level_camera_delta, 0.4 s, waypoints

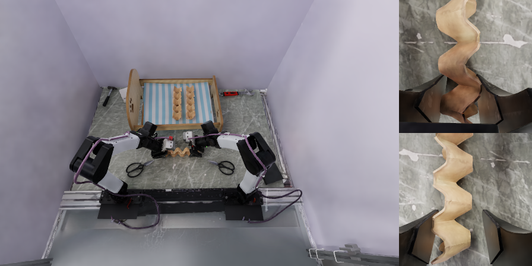R 6 943 444, -79 61 -3, -9 -6 99, 62. L -133 954 427, 66 75 4, 1 4 -100, 43. Camera 974, 5 86 51, 100 -6 0

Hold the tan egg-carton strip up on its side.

R505508493498500498501 L501499500500500500497
